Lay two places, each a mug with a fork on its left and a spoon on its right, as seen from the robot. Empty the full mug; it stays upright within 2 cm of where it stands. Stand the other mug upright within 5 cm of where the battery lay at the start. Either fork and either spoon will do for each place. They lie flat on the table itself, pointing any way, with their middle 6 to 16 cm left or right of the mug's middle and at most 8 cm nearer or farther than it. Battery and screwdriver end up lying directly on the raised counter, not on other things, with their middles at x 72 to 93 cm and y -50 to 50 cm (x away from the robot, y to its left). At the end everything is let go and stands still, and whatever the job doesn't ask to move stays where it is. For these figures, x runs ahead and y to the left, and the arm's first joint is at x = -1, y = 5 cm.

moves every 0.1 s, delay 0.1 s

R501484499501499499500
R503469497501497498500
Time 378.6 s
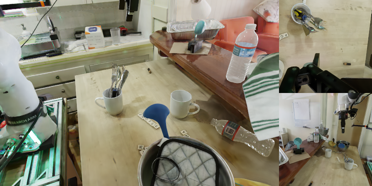C535 R485533415477595522467471590088e386464362

R500474494506489494460
R495485491510481490460
R488511488513475487460
R484532489516473484460
R480547492518472483460
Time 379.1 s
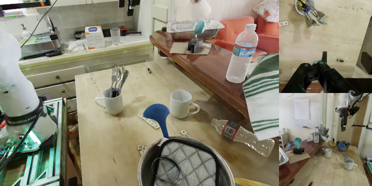C535 R487530412483595527445468578053e383465359

R477553493519471482465
R476554493519471481475
R476552494520471481486
R477551495520471481500
R478550496520471480500
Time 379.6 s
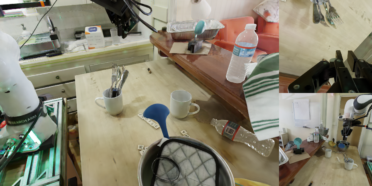C535 R481551408489591541416470544018e375467351

R480549497519472481500
R481549498518473481500
R486542501514482486500
R491535503510490491500
R496520505506496494500
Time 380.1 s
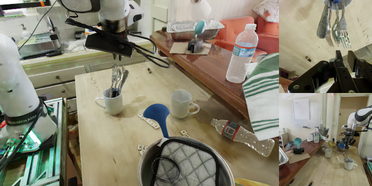C535 R475570405490584553403480514018e373469344

R500508506504498496500
R502501505503499497500
R503498504503499497500
R504498503503500497500
R504498503503500498500
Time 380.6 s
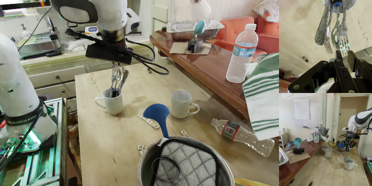C535 R474573406491584554402482511018e374469343

R502499503
R500500502
hold
hold
hold
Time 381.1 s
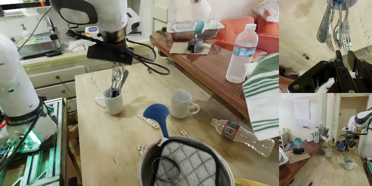C535 R475573407492583556402483511018e374470342

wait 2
R499499500497503498500
R499499500495507497500
R496510500496506498500
R493522499496505499500
R491531497497504500500
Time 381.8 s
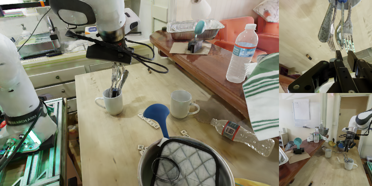C535 R475575408496584554402486514018e374470342

R492536498498503501500
R494533499
R496531499
R499521499
R501512499
